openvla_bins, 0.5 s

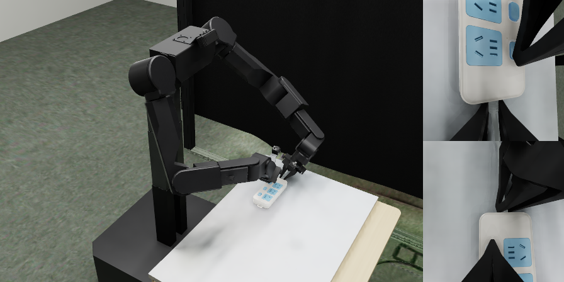R 238 153 1843, 33 44 83, 82 30 -49, 0. L 286 154 1888, -57 76 32, -75 -64 18, 11. Base. Camera 1209, 0 -83 -56

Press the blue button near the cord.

128 121 125 124 124 137 0 128 128 128 128 128 128 0 128 128 128
